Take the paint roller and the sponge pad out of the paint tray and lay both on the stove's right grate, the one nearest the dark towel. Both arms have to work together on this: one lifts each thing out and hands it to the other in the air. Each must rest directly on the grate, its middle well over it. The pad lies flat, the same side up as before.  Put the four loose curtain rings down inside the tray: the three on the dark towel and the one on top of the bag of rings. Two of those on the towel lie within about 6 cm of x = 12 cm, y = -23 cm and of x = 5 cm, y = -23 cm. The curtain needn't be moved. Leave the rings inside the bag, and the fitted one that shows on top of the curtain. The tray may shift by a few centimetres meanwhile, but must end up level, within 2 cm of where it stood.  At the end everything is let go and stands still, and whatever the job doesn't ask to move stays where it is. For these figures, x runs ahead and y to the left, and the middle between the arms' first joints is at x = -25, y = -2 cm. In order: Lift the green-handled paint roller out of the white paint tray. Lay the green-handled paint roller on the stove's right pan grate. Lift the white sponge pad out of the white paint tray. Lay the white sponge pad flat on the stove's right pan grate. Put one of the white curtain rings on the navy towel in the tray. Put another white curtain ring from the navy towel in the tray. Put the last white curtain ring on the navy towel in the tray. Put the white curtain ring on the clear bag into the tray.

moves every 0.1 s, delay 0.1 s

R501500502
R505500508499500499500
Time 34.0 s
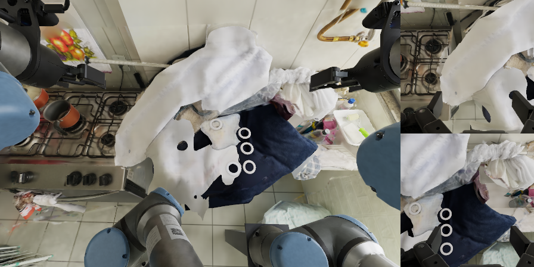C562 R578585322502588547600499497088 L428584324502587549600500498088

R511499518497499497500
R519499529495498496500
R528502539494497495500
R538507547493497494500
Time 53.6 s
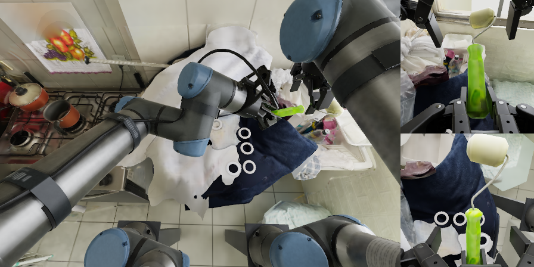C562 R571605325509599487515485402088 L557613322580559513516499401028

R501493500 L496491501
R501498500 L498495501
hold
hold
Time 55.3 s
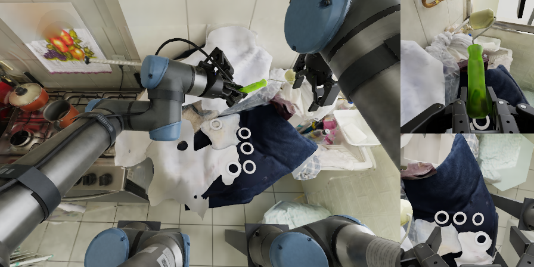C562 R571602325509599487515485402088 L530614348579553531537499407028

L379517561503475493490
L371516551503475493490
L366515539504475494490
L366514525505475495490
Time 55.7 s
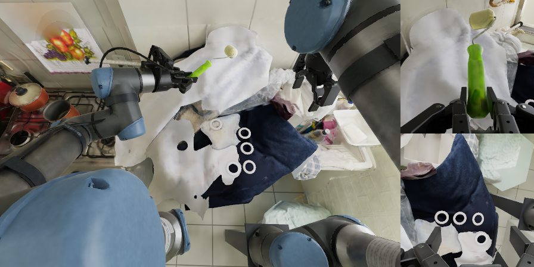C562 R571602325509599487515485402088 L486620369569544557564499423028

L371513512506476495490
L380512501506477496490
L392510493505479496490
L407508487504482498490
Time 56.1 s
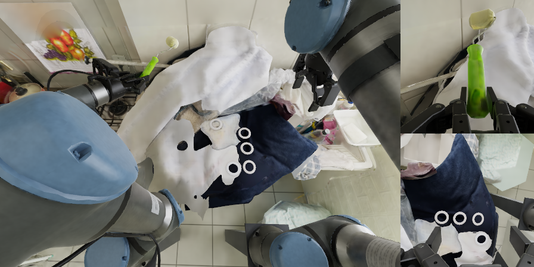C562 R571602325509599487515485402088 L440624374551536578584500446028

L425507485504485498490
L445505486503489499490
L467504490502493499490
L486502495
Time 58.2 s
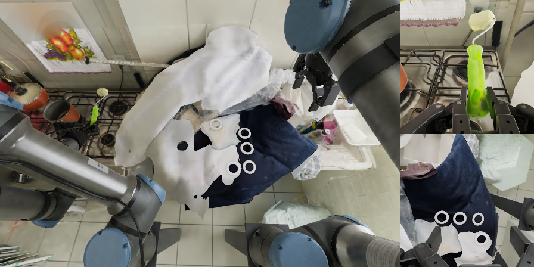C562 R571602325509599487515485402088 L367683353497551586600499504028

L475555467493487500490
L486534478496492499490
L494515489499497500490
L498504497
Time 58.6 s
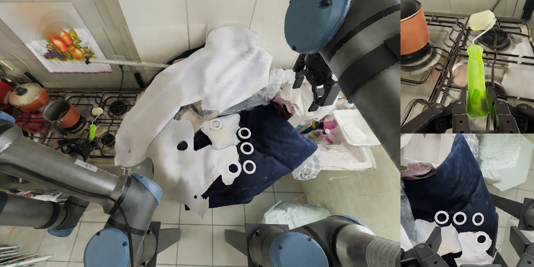C562 R571602325509599487515485402088 L358702343485558580598500519028

hold
hold
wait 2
L499506497
L498511494
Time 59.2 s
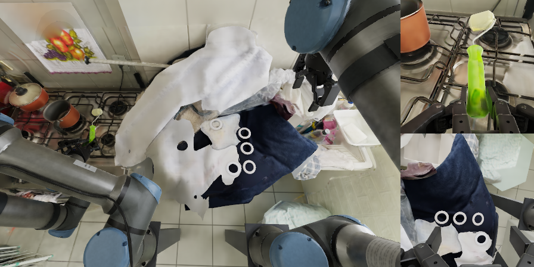C562 R571602325509599487515485402088 L358702342485557580598500519028

L497515492
L497514493
L497514493
L498513495
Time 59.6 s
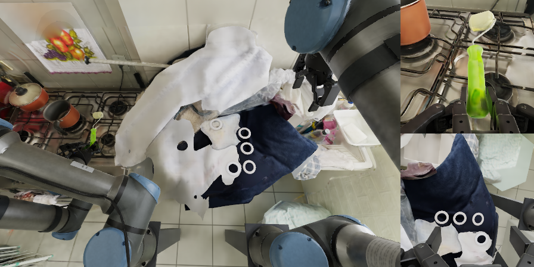C562 R571602325509599487515485402088 L358707340485557580598500519028

L499513497
L499508500
L499503500
L499500500500500500525
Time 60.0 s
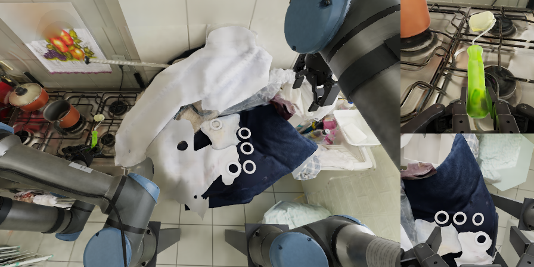C562 R571602325509599487515485402088 L357711339485557580598500519028

L500500500500500500525
L500500500500500500525
L500499500500500500518
L500500500500500500506
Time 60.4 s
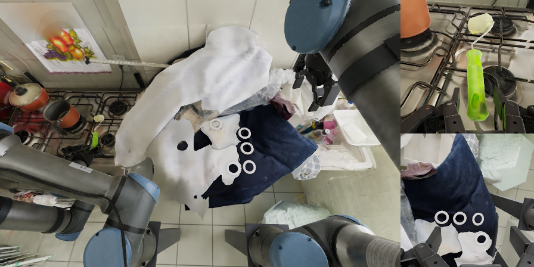C562 R571602325509599487515485402088 L357711339485557580598500519049

hold
hold
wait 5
L500494498500500500536
L501488496500500500536
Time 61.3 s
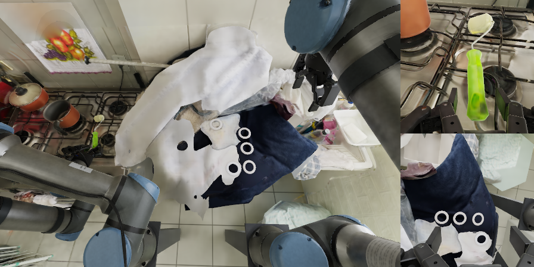C562 R571602325509599487515485402088 L357711339485557580598500519052

L501483494500500500536
L501483495500500500524
L500484495500500500512
L500483495
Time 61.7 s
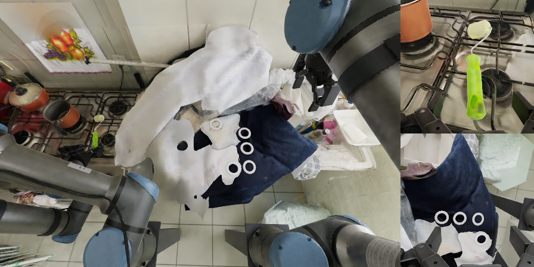C562 R571602325509599487515485402088 L358706337485558580598500519088

L500483494
L500483494
L500490497
L500495499
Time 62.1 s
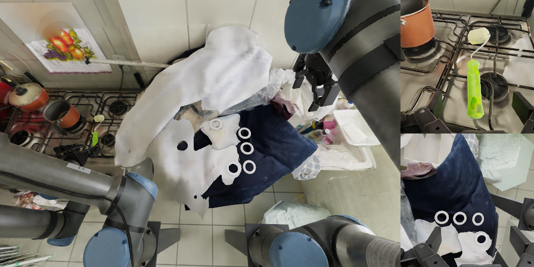C562 R571602325509599487515485402088 L358700335485558580598499519088

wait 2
R503502503500502500500
R511509511500505502500
R524518522501511504500
R541528532502516507500
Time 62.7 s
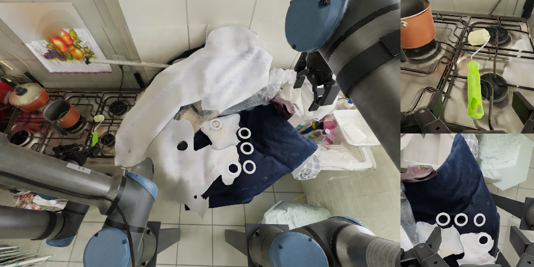C562 R573603327508599486513485402088 L358700335485558580598500519088

R559538537503521508500
R577547538503523509500
R593554533504526509500
R607558524506527509500
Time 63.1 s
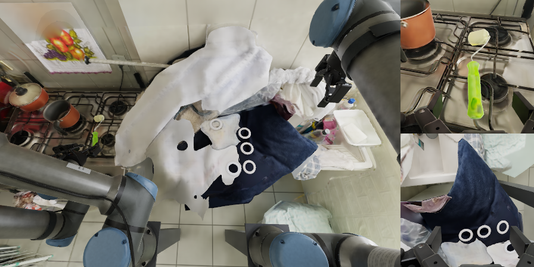C562 R596618341494599490487489402088 L358700335485558580598500519088

R617561511508528509500
R621563496508527508500
R616561482508525507500
R605556472507522505500
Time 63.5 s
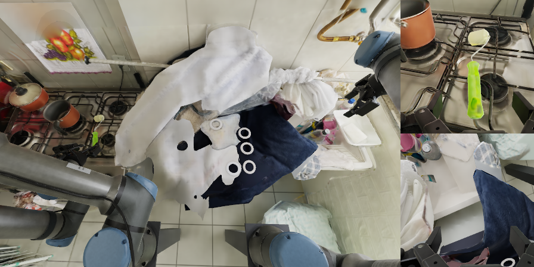C562 R638640344482598503455495411088 L358700335485558580598500519088

R588547468507519504500
R567537470505514502500
R542523480504509501500
R518511491502504501500
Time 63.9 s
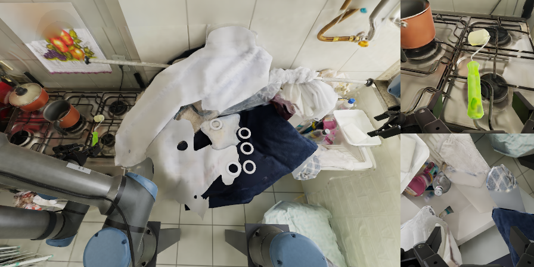C562 R669656333480597515436499423088 L358700335485558580598500519088

R504503498
hold
hold
hold
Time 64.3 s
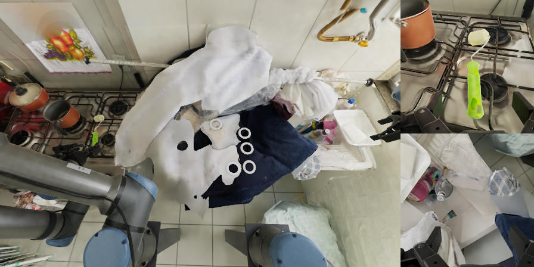C562 R671658332479596517434499425088 L358700335485558580598500519088

R504502504
R517511513501503500500
R536524526502506501500
R554539536504510503500
R566553541504512504500
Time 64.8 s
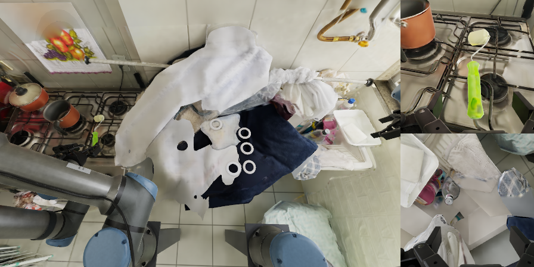C562 R679663338480596519431500428088 L358700335485558580598500519088

R573567540505514504500
R575578536505515504500
R571584528506514504500
R563584519505513504500
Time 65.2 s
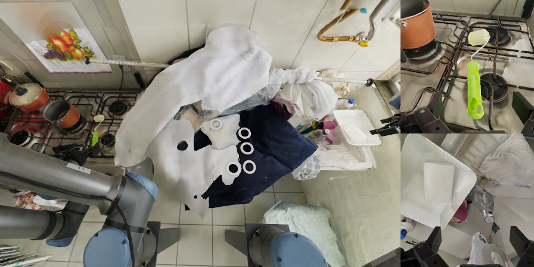C562 R705687352479593529420500441088 L358700335485558580598500519088

R551578511504511504500
R538562506503509503500
R523541502502506502500
R510519500
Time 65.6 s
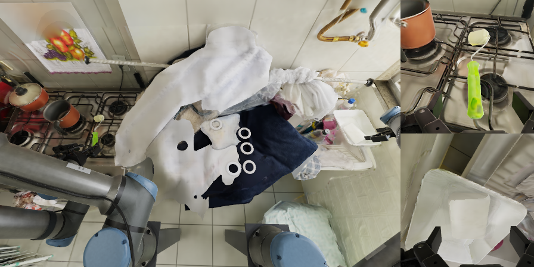C562 R723713356479591536412499452088 L358700335485558580598500519088

R502505500
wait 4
R498505503
R497510506
R496515508
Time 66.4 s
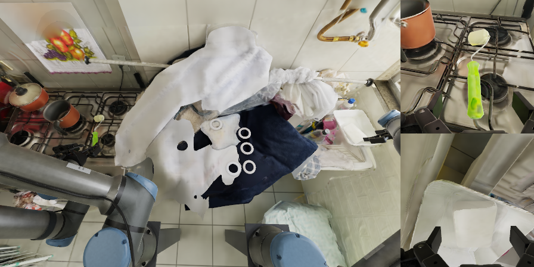C562 R724716357480591537412499453088 L358700335485558580598500519088

R496515508
R496515508
R497512507
R497513507
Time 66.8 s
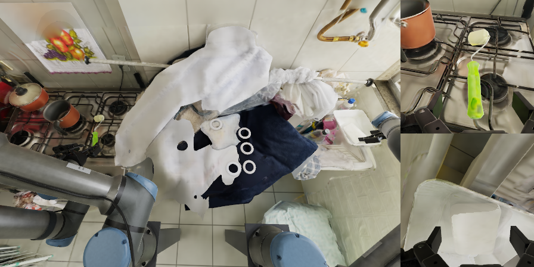C562 R723721359480591537412499453088 L358700335485558580598500519088

R497513506
R497511505
R500500500
R500500500
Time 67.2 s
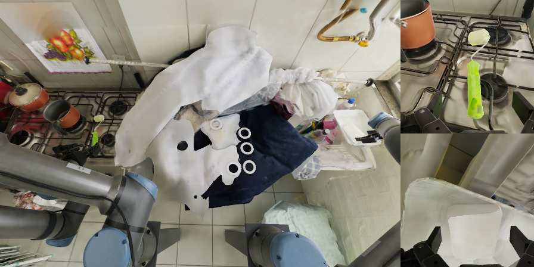C562 R722724361479590537412499453088 L358700335485558580598500519088

R498497495
R501493498
R501498499
R501498500
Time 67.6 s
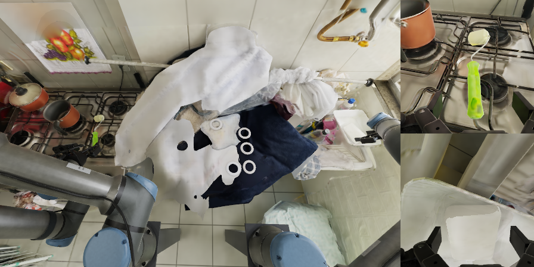C562 R721724360479591537412499453088 L358700335485558580598500519088

R501498500
R502499501501506499464
R502500501501512497464
R501504502502515497504
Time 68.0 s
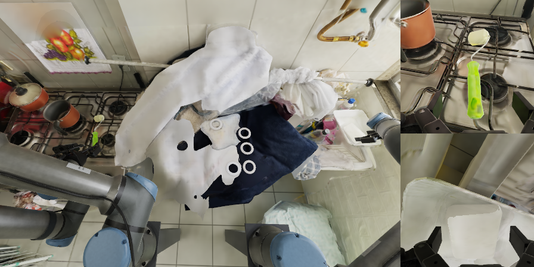C562 R722724360482591538410500457079 L358700335485558580598500519088

R500506504501513497518
R499509506501507498533
R498511506500503499525
R498509504500500500512
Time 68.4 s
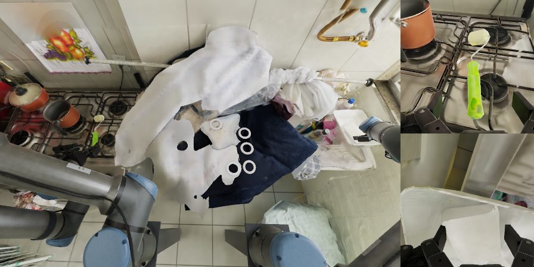C562 R723725361491590542405504470082 L358700335485558580598500519088

R498506502
R498503501500500500460
R498503501500499500460
R498503501500499500460
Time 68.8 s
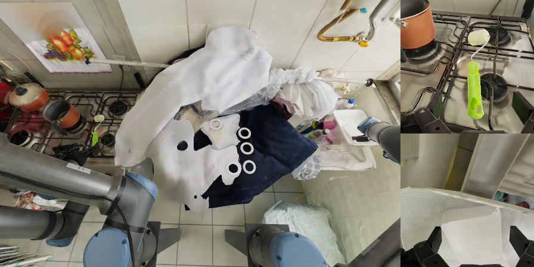C562 R722727362491590542405504470079 L358700335485558580598500519088

R498502500500500501460
R498502500500500501460
R499502500500500501460
R500501500499500500460
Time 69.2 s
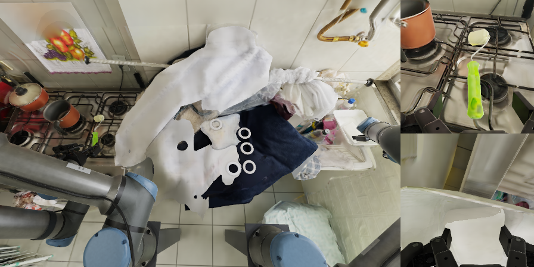C562 R722727362490590542405504470062 L358700335485558580598500519088

hold
hold
hold
hold
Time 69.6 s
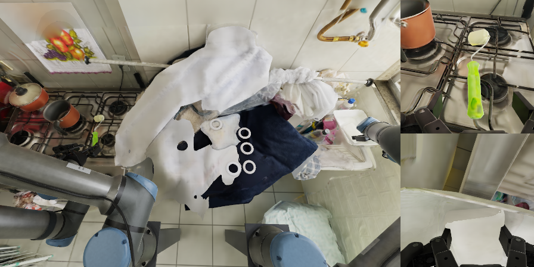C562 R722727362490591541405504470062 L358700335485558580598500519088

R500493500
R499487500
R499482500
R499481501
R500486501
R500486501
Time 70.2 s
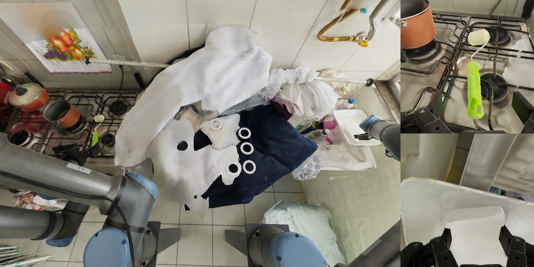C562 R721723362490591541405503470062 L358700335485558580598500519088

R500485501
R499481501
R499481501
R500486501
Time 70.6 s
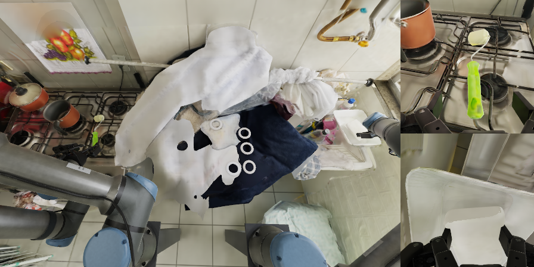C562 R721718362490591541405503470062 L358700335485558580598500519088

R501492501
R501497501
R501497501
R501497501
R501498501
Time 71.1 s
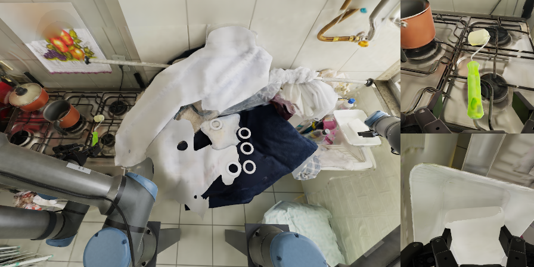C562 R721715362490591541405503470062 L358700335485558580598500519088

hold
hold
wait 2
R497494499500499500490
R490477497499496499490
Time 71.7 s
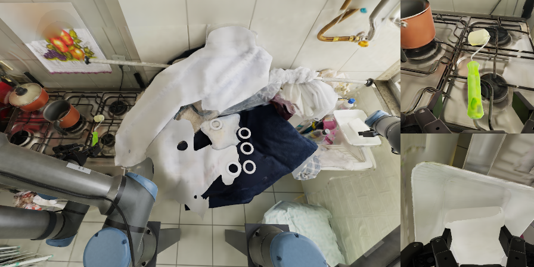C562 R721715362490591541405504470062 L358700335485558580598500519088

R478454493497492499490
R466432488496488498490
R454417480495485498490
R443409471494482497490
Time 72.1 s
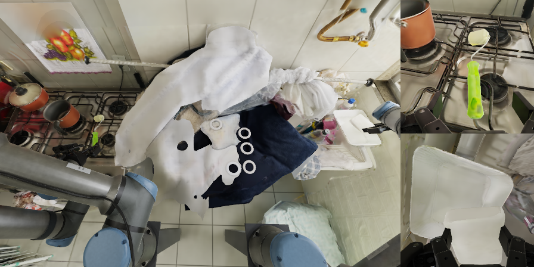C562 R712697359488592537408504460062 L358700335485558580598500519088

R435407462494481497490
R429411455494480498490
R428421449494481499490
R431433448494482499490
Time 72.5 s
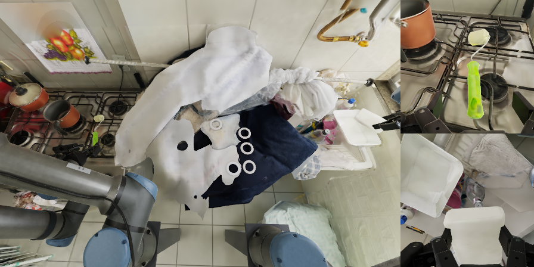C562 R689665345483595526421502439062 L358700335485558580598500519088

R439448451495484499490
R452463459497488499490
R470479473498492500490
R487491487499497500490
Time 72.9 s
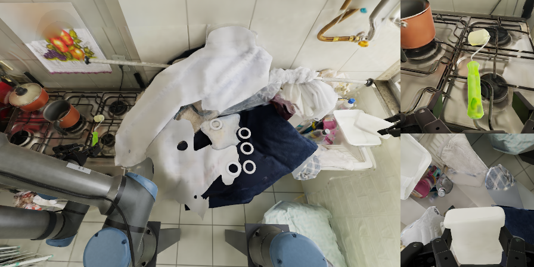C562 R668646329480596518433500426062 L358700335485558580598500519088

R497499497
hold
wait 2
R494499503500498500490
R478492510499495499490
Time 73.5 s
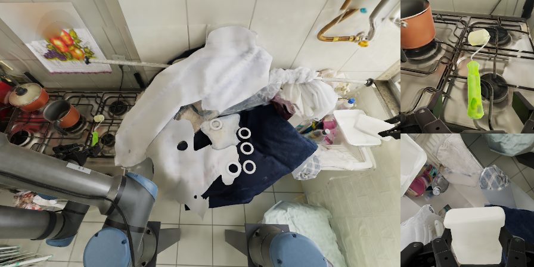C562 R666645327480596517434499424062 L358700335485558580598500519088

R454483520498490497490
R431474526497486495490
R412468526497482493490
R399464521497479492490
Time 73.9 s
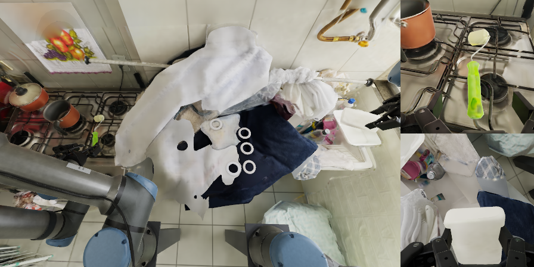C562 R649639334482598512445500416062 L358700335485558580598500519088

R390463513498477491490
R389465503498476491490
R394468492499476491490
R403472483500476491490
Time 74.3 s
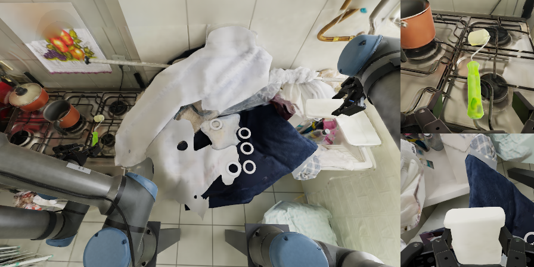C562 R609626338491599505471502404061 L358700335485558580598500519088

R415476477502477492490
R429481474502480492490
R445485476502483494490
R461490480502487495490
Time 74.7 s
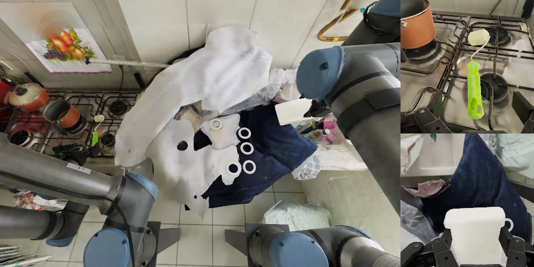C562 R579617330500600505499505400061 L358700335485558580598500519088

R478495487501492497490
R491498494500497499490
R498500498
hold
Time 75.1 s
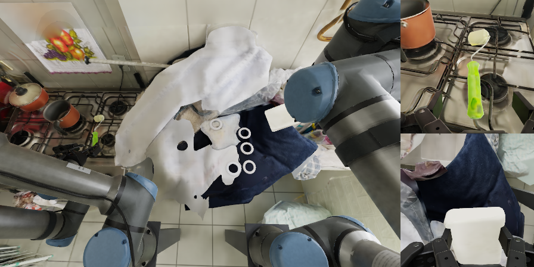C562 R571615326502600507509506401061 L358700335485558580598500519088

hold
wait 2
L502495504
L508481515502504500500
L517460530505510500500
